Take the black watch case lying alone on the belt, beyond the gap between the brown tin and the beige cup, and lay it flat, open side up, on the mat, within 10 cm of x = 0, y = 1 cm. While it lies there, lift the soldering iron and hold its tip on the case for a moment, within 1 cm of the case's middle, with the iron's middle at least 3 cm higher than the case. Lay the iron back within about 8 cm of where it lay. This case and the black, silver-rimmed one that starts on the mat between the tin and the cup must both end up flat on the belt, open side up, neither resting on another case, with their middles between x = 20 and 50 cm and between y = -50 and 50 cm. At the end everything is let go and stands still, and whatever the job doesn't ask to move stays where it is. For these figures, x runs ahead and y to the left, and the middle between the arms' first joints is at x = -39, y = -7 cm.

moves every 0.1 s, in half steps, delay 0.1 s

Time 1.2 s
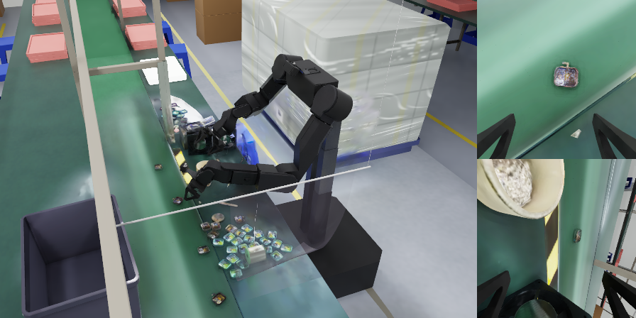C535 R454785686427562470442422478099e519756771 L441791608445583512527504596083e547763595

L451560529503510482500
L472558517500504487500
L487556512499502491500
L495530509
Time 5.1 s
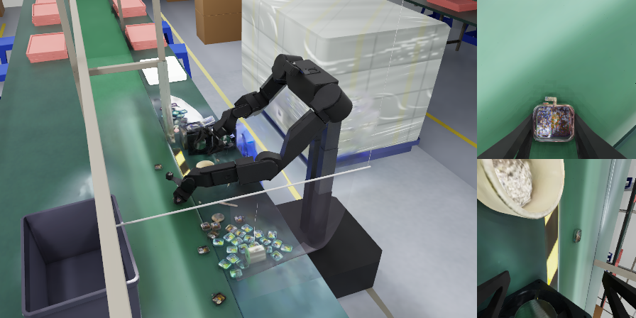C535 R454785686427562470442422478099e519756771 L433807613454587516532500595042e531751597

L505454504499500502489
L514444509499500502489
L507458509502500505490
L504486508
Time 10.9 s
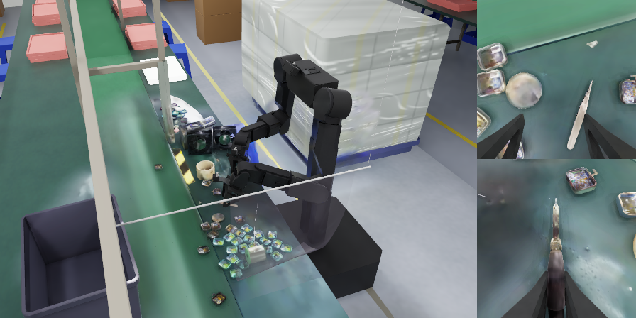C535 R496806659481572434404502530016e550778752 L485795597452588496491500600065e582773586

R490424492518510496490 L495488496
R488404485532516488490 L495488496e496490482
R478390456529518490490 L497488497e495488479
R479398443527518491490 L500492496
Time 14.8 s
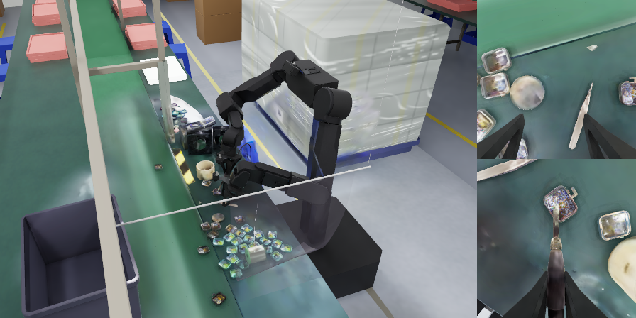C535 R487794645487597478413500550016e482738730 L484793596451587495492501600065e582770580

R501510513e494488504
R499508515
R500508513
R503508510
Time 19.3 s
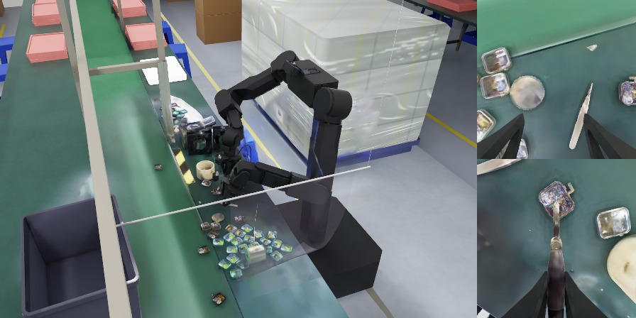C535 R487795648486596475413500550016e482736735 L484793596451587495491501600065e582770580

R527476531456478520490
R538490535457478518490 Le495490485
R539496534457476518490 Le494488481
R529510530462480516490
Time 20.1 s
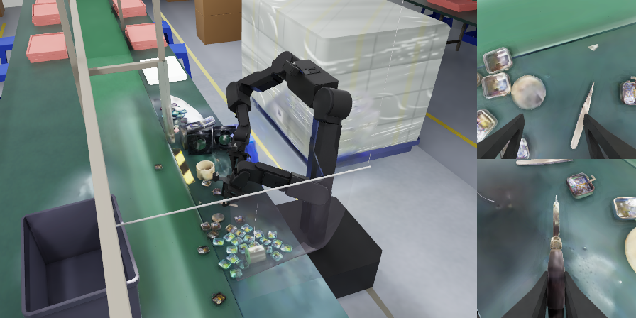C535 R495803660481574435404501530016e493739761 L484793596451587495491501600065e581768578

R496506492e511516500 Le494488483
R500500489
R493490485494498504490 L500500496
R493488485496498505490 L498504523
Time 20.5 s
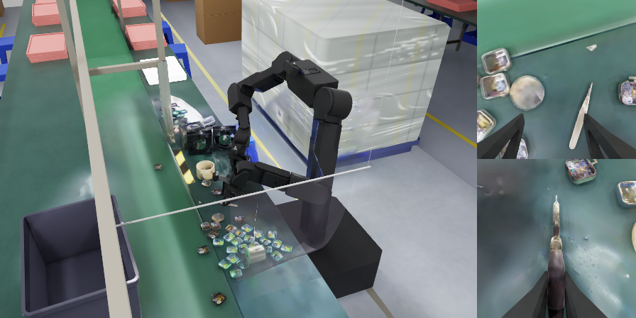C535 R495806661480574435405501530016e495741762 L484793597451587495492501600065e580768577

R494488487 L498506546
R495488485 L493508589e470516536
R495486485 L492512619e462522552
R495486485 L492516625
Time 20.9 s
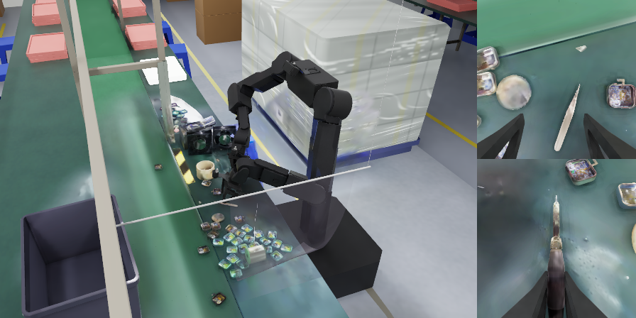C535 R495806660480573435404500529016e495741761 L483795608451587493490502599065e577770583

R497488486 L488514619
R497488490 L486532591
R498490495 L481550568
R499492497 L483558530498498493500
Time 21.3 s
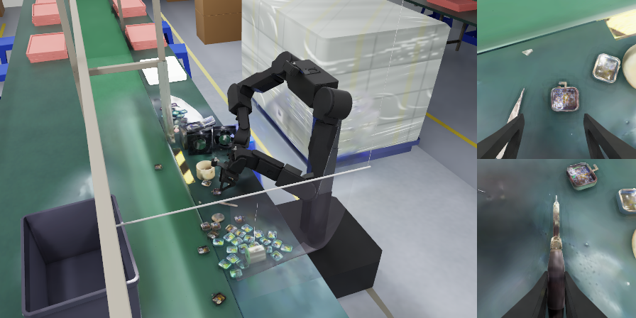C535 R495806659480573434404499529016e495741761 L479796626448585496492500600065e571774593

R501494498 L486554514498498493500
L490544505
L492536504
L494528504
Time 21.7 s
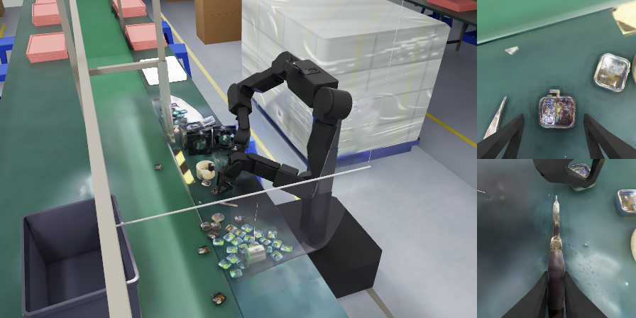C535 R495806659480573434404499529016e495741761 L476804627450586494490501600065e569774596

L493522506
L493514506
L496510505
L497506507
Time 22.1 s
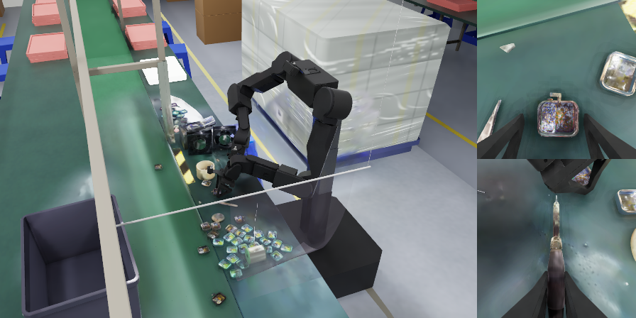C535 R495806659480573434404499529016e495741761 L476806627450587494490501599065e568774597

L499504508
L499504508
L498504506
L498504506
L499502504
L500502504
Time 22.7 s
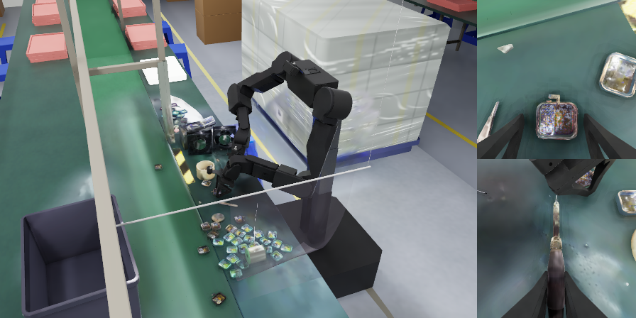C535 R495805659480573434404499529016e495741761 L475807627451587494490501600065e568774597

hold
hold
hold
R500498500500500500526 L500500500500500500465
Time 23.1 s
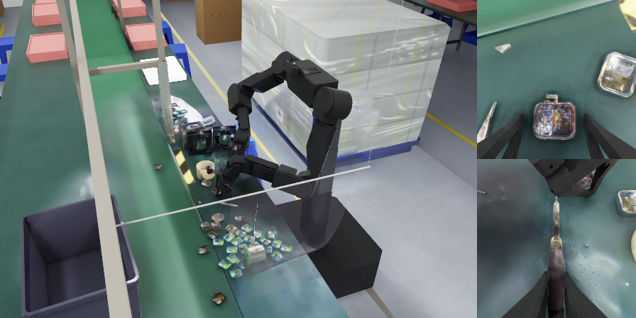C535 R495805659480573434404499529016e495741761 L475807628451587495490501600065e568774597

R500494500500500500526 L500498500500500500465
R500492500500500500521 L501498498500498500478
R500492500 L501498498500500500488
R499482504 L501498498500500500488
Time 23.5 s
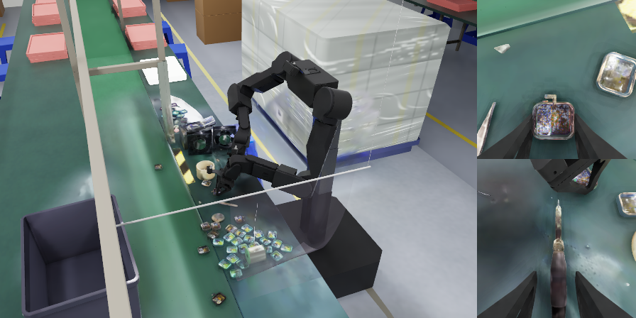C535 R496805659480573434404500529041e494741761 L475807628451587495491501600042e568774597

R498472506 L499498497500498500488
R497454509 L501488498
R496446511 L499476497
R498440510 L492456493
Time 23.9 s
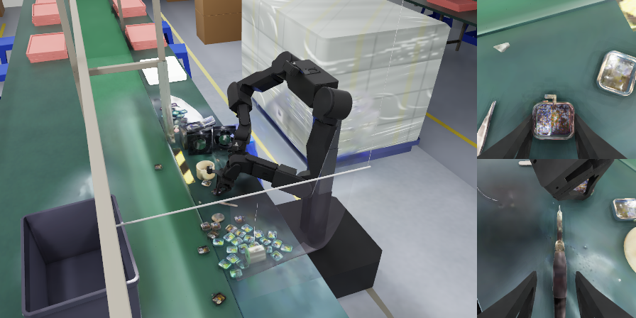C535 R496798660480573435404499529041e494739763 L476806628453588495491501600042e567774597

R500442511 L484436486
R499464508 L486450486500500506490
R499486504 L492476488500498506490
L504498489
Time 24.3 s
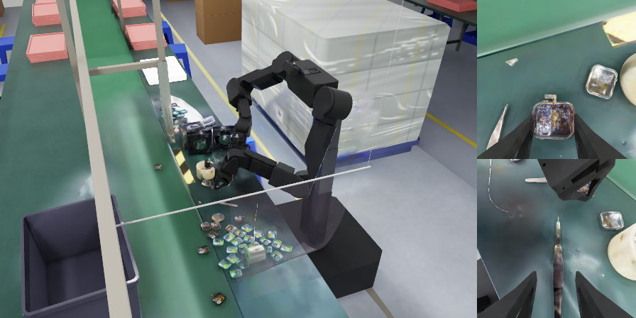C535 R497790661479572434404499528041e493735765 L473798628451587496492500600042e564773596

R499502504 L504502489
R499502504 L504502489
R499502504 L504502489
R497502503 L503500493
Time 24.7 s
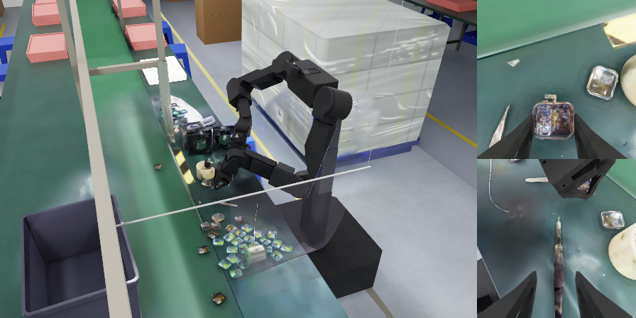C535 R497790661480572434404499528041e493735766 L473798627451587495492500600042e564773595

R497502503 L501498496
R497502503
hold
hold
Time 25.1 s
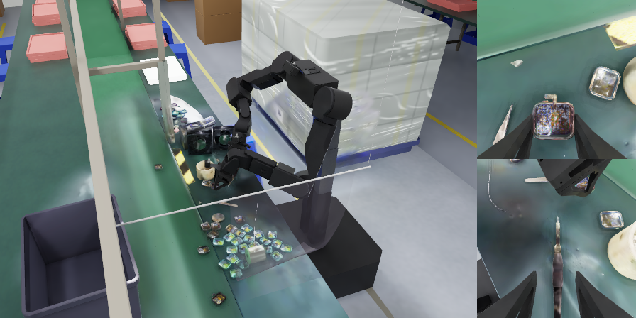C535 R496790661480572434404499529041e493735766 L474798626451587495491500600042e564772594

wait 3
L487502484500502500490
L472500466500506500490
L449502436499512497490
L426498413496514499490
L414496398496514500490
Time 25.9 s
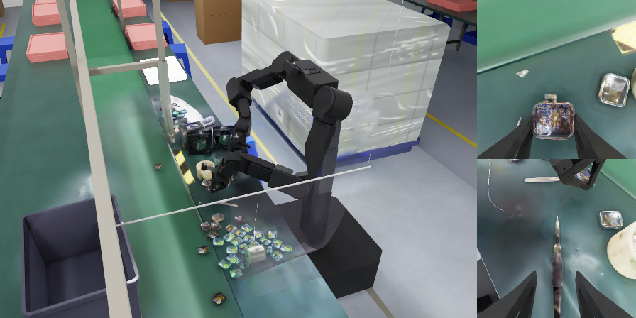C535 R496790661480572434404499529041e493735766 L466798618450586500499499600042e561768589

L420504400496518499490
L426510400495516496490
L428510401498514495490
L437520417500510496490
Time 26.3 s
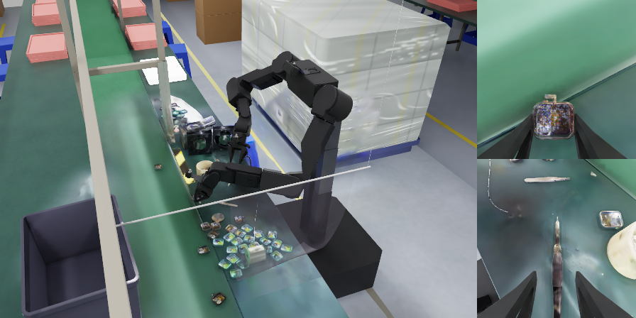C535 R496790661480572434404499529041e493735766 L451797602449586507514500599042e552758580

L449532425498506495490
L474548454500502494490
L489554477500498494490
L497542503500502494490
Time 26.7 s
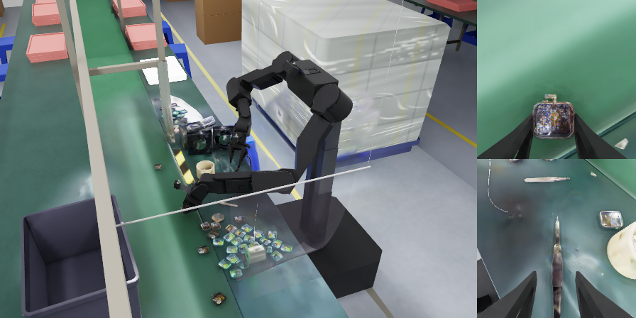C535 R496790661480572434404499529041e493735766 L444803589449586506514501599042e545751577

L498528516501504496490
L493506514
L494500511
L494500511
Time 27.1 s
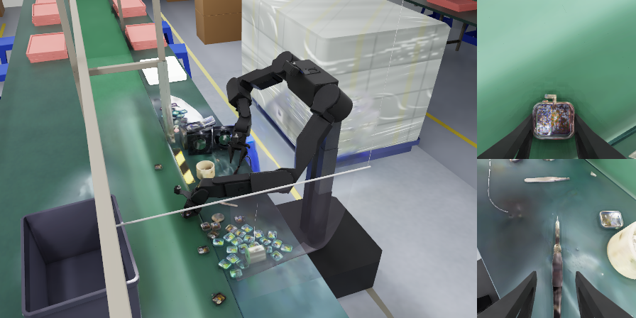C535 R496790661480572434404499529041e493735766 L444807590450586507514501599042e545751578

L494500511
L495498509
L497498507
L497498503
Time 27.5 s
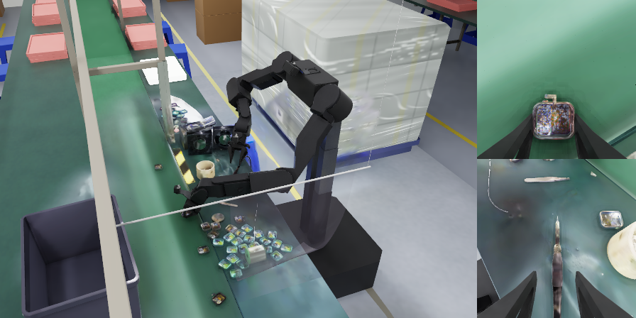C535 R496790661480572434404499529041e493735766 L444807591451587507516501599042e544750578

hold
hold
hold
hold
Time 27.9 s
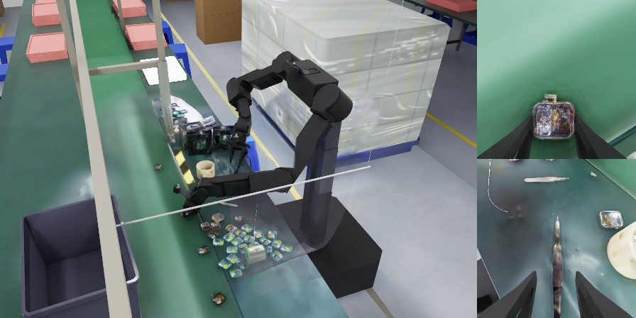C535 R496790661480572434404499529041e493735766 L443807591450587507516501599042e544750578

hold
L502498501501500498524
L502496501501500498524
L500492500500500500518
L498490499
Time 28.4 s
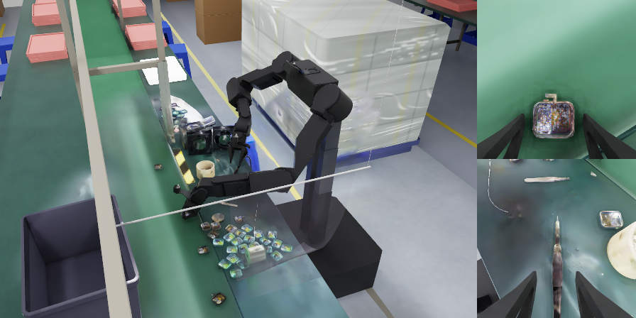C535 R496790661480572434404499529041e493735766 L444807591451587507516501599064e544750578

L502466501499502502500
L506444502
L512430524500524504500
L523436536503542503500
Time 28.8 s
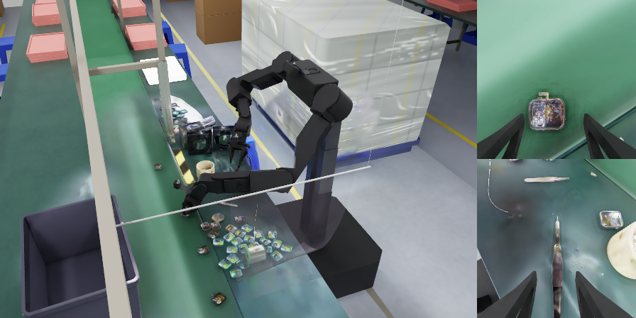C535 R496790661480572434404499529041e493735766 L445800596453587512524500597064e544749577

L523456541499550502500
L518472543499550504500
L517488545499550502500
L520500537498550499500
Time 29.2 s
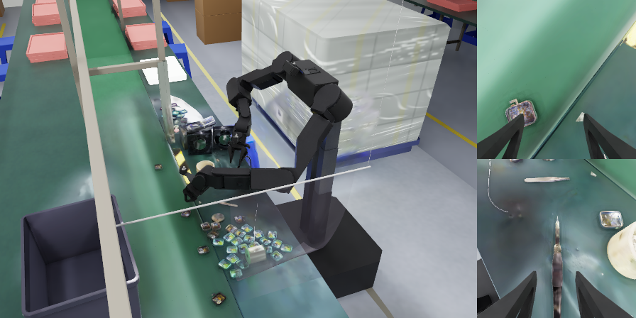C535 R496790661480572434404499529041e493735766 L449793608459586530560501580064e543745573

L517504528499548497500
L516506527499548497500
L513506533499548497505
L511506538497548497505
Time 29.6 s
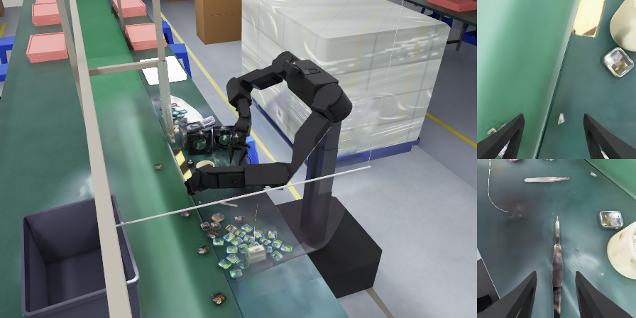C535 R496790661480572434404499529041e493735766 L453793615473586543585501552066e536738574

L511504540499548497505
L511504538498548499500
L513504539499548497500
L516504544497550497500
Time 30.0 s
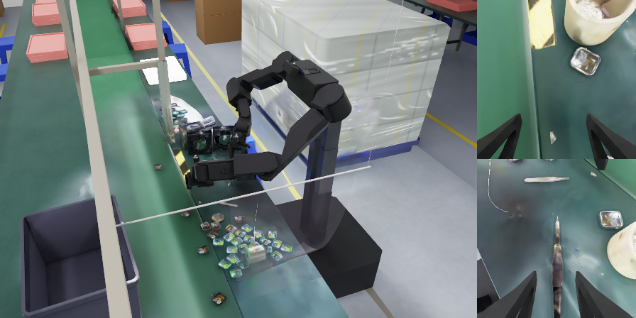C535 R496790661480572434404499529041e493735766 L456794624490586550599502516071e525728581

L515506552496550499500
L518510560498552499500
L521526557496542499500
L517538551494532500500
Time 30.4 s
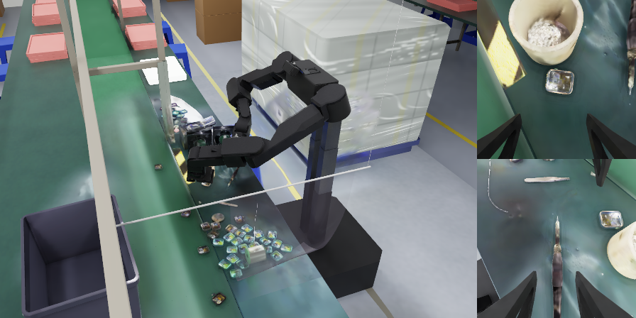C535 R496790661480572434404499529041e493735766 L460796636509586550598501482071e515719592

L512540532497516501500
L506536517
L502522505e498504512
L503516499e498502506
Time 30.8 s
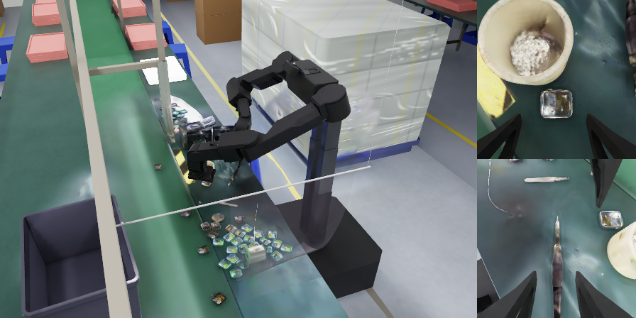C535 R496790661480572434404499529041e493735766 L461800642511586550597501475071e512718599

L503512493
L500506500
hold
hold
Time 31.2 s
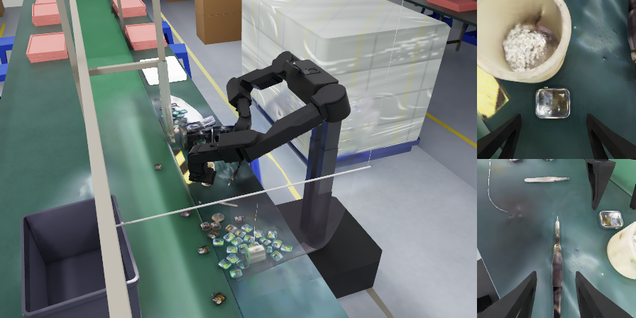C535 R496790661480572434404499529041e493735766 L462801641512587547597500474071e511718600

L499508508502500501495
L501514513503500499495
L504520517
L507524515
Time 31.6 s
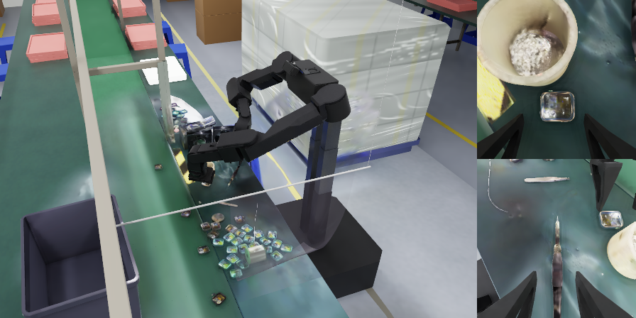C535 R496790661480572434404499529041e493735766 L461802643511586550597502475066e511718601

L507522509
L505518504
L505518504
L507522505
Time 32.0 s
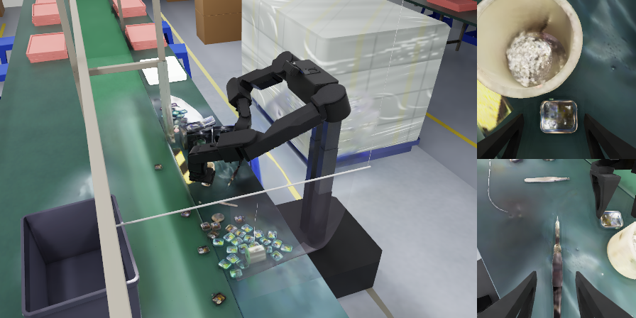C535 R496790661480572434404499529041e493735766 L461804645511586549597502475066e511719604

L507520505
L507514503
L504508500
L504506500
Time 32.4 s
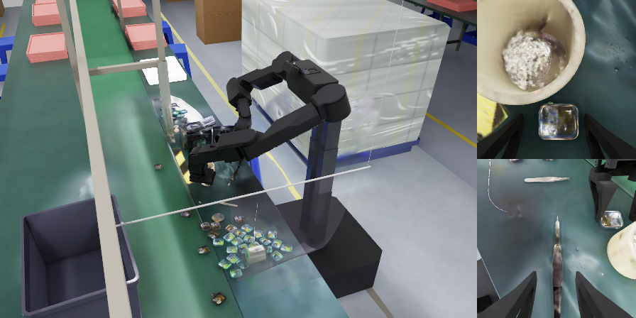C535 R496790661480572434404499529041e493735766 L461805645512586550597501475066e511720605

L504506500
L504506500
L504506500
L504506500
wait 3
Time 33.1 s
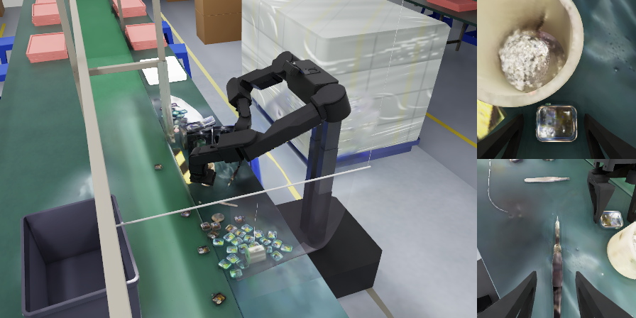C535 R496790661480572434404499529041e493735766 L462806645512586549597501475066e511720605

hold
L500502500500500500490
L500504500500500500490
L500504500500500500469
L499502502500500500475
L499500502500500500487
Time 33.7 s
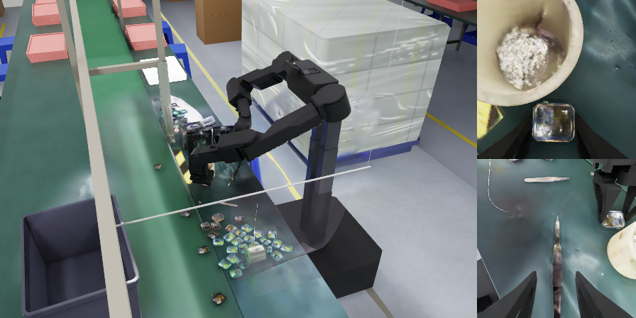C535 R496790661480572434404499529041e493735766 L462807645512586549597501474043e511720605

L499500502500500500488
L499500502500500500488
L499500502500500500488
L499486502
L499472502
L494452493
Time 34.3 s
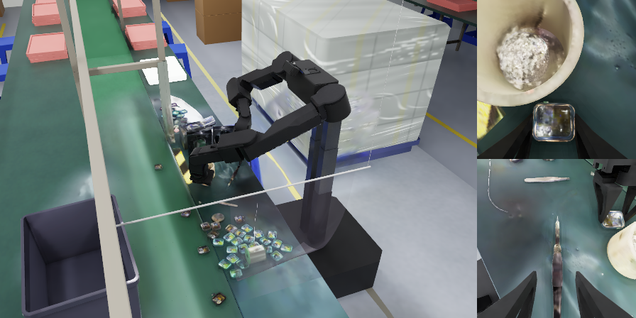C535 R496790661480572434404499529041e493735766 L462806645512587548597501474043e511720604

L490436486
L483446483
L486466491
L500486500
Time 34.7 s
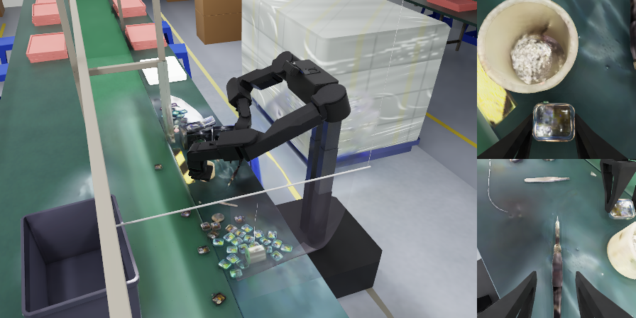C535 R496790661480572434404499529041e493735766 L460799643511587548597501474043e511717601

L500488500
L500488500
L501490498
L503492499
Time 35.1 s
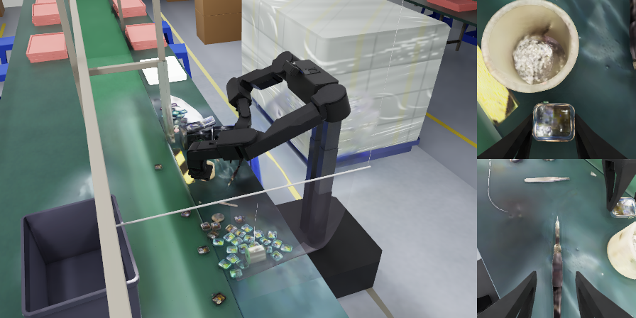C535 R496790661480572434404499529041e493735766 L460799644512587548597501474043e511717601

L501496498
hold
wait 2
L485500484500484500490
L471500468500470500490
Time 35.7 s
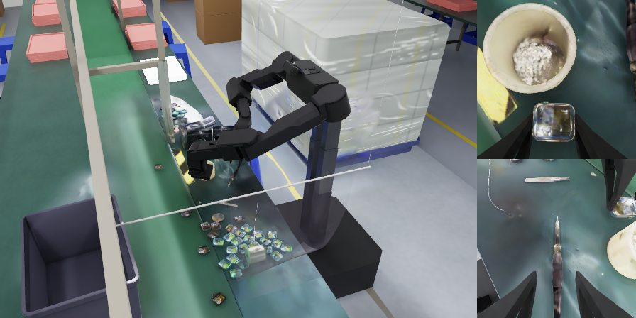C535 R496790661480572434404499529041e493735766 L460798644510587549597502476043e512718599

L465498455503454499490
L468506448501444498490
L476510455505444498490
L478508466507446498490
